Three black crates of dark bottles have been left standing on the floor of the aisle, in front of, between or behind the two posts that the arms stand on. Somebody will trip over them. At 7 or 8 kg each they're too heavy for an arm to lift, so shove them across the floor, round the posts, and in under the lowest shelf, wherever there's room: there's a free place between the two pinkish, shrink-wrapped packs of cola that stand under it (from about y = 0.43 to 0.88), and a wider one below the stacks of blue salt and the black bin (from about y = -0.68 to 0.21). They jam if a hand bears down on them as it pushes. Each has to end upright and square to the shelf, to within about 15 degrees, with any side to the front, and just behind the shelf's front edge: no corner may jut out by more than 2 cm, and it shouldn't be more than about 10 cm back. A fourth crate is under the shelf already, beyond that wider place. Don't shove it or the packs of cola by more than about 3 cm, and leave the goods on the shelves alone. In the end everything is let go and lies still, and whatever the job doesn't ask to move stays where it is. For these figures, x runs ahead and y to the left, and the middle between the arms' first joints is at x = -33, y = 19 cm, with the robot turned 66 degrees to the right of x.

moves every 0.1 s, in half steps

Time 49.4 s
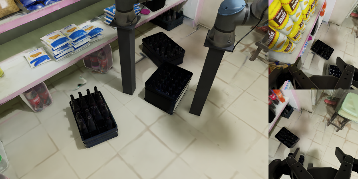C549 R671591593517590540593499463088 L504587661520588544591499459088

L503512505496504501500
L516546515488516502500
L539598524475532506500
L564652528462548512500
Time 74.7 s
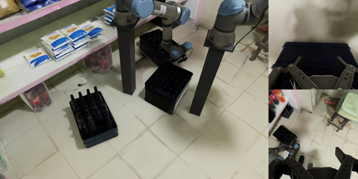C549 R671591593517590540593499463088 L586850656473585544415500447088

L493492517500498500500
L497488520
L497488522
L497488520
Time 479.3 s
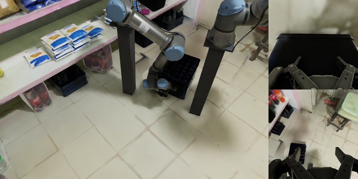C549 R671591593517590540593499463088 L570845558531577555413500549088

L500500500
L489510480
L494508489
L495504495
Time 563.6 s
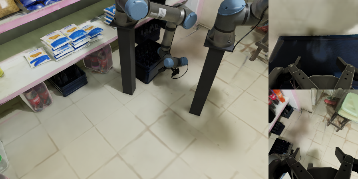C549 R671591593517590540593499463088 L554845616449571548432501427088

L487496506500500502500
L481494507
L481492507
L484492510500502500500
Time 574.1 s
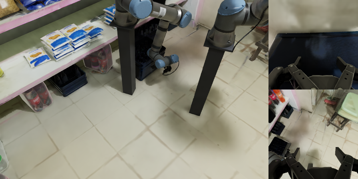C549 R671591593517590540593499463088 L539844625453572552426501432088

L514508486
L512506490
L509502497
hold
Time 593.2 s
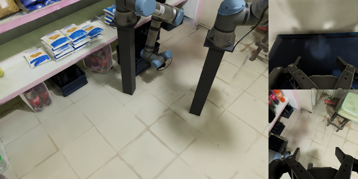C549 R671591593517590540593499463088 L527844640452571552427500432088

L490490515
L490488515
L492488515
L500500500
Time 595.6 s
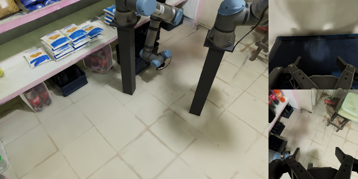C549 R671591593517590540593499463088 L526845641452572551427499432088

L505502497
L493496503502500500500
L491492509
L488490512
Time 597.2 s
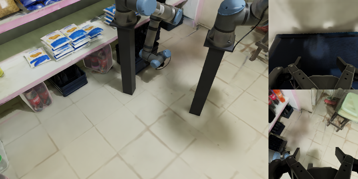C549 R671591593517590540593499463088 L524843642452570552427500432088

L490490515
L489490517
L491490517
L489488519500498500500
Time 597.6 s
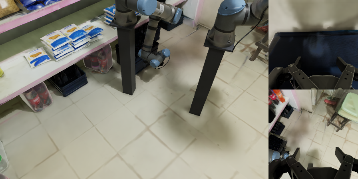C549 R671591593517590540593499463088 L523842643452571552427500432088

L500500500500500500500
L500500500
L513508484
L507506493
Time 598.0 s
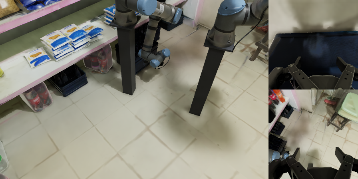C549 R671591593517590540593499463088 L523842643452571552427500432088

L503504494
L504512503
L509522505
L511530506
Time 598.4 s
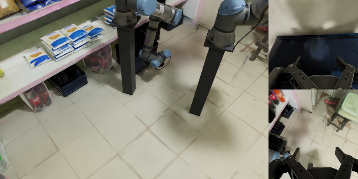C549 R671591593517590540593499463088 L524845643452571552427500432088

L508520503
L499506506
L493494509
L488490512
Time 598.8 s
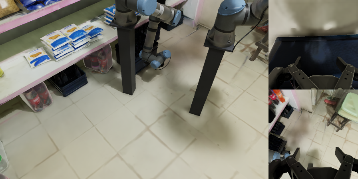C549 R671591593517590540593499463088 L524846644452571552427500432088

L490490515500498500500
L491490517
L491490517
L490488515
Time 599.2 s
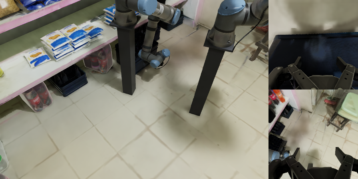C549 R671591593517590540593499463088 L523845645452571551427499432088

L487486520502496500500
L500500500500500500500
L500500500
L517510482
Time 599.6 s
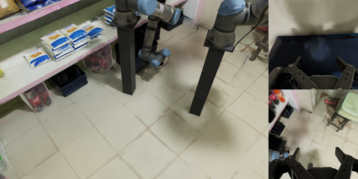C549 R671591593517590540593499463088 L523845645452571551427499432088

L505506491
L503504494
L495498503
L493492509502500500500
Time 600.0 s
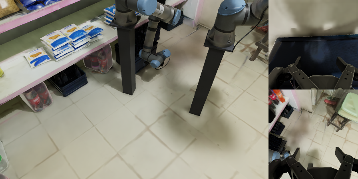C549 R671591593517590540593499463088 L524846644452571551427499432088

L488490514
L488488514502498500500
L488490514
L490490513
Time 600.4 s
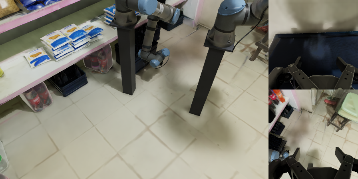C549 R671591593517590540593499463088 L521844647451571551427500431088

L491490517
L500500500
L500500500
L506502489
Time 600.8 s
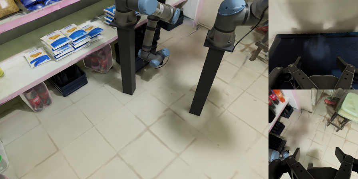C549 R671591593517590540593499463088 L521844646451571551427500431088

L504504488
L507504495
L502500500
L493494509
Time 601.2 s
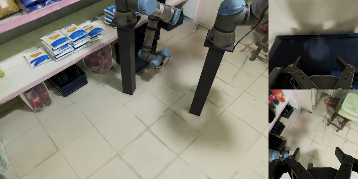C549 R671591593517590540593499463088 L522844646451571551427500431088

L488490514
L490488515
L490488515
L490488515
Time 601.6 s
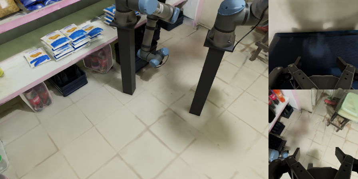C549 R671591593517590540593499463088 L520843647451571551427499431088

L487488518
L500500500
L500500500
L514508488
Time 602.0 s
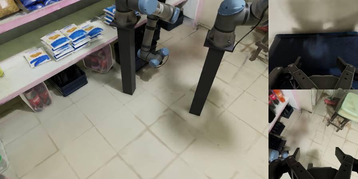C549 R671591593517590540593499463088 L520843647451571551427500431088

L507506497
L503504494
hold
L504510503
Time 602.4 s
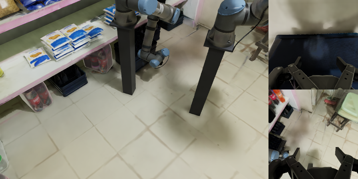C549 R671591593517590540593499463088 L521844646451571551427500431088

L510522504
L511526506498500500500
L503512507
L495498509
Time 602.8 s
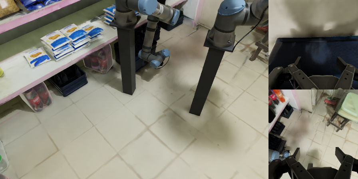C549 R671591593517590540593499463088 L522847647451571551427499431088

L488490512
L490488515
L489488517
L492490515
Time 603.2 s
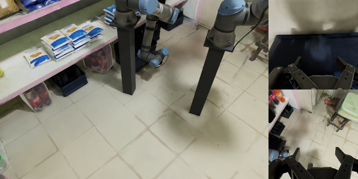C549 R671591593517590540593499463088 L520845649451571551427499431088

L490490515
L489488519
L487486520502496500500
L500500500500500500500
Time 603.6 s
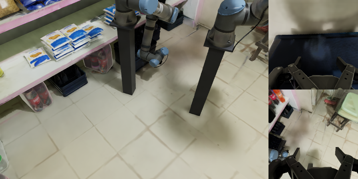C549 R671591593517590540593499463088 L519844650451572550428499431088

L500500500
L508504485
L505504495
hold
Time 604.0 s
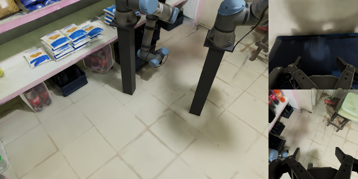C549 R671591593517590540593499463088 L520845649452572550427499432088

L495496503502498500500
L493492509504498501500
L490490515
L490490515
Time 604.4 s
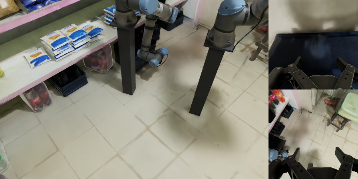C549 R671591593517590540593499463088 L519843650451571551428500431088

L488490514
L488488512
L500500500
L500500500
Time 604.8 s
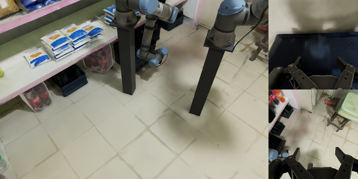C549 R671591593517590540593499463088 L519843650451571551428500431088

hold
L503502492
hold
L495496503
L491492509
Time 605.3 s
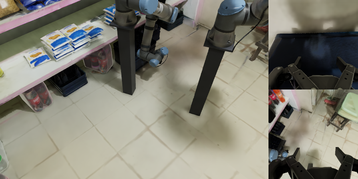C549 R671591593517590540593499463088 L519843650451571551428500431088

L488490512
L489490517
L489488517
L500500500500500500500
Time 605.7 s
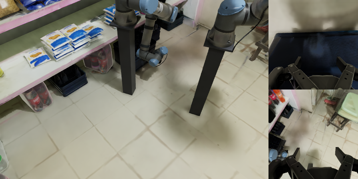C549 R671591593517590540593499463088 L517842650451571551427500431088

L500500500
L515510482
L509508491
L503504494
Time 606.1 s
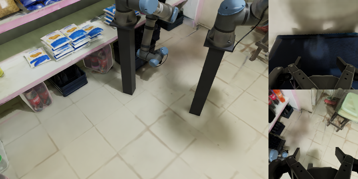C549 R671591593517590540593499463088 L519843649452571551427500431088

L502510500
L506522503
L510530504502500502500
L501516506
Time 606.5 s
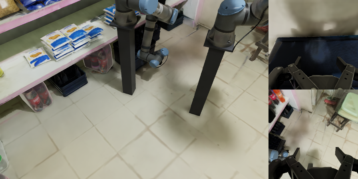C549 R671591593517590540593499463088 L520846650451571551427500431088

L495500509
L488490512500498500500
L490490515
L491490517
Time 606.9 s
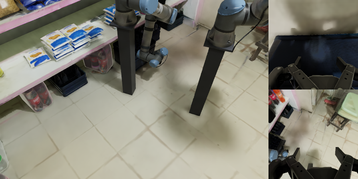C549 R671591593517590540593499463088 L518846651451570551428500431088

L490490515
L492488515
L489486517500498500500
L487484520
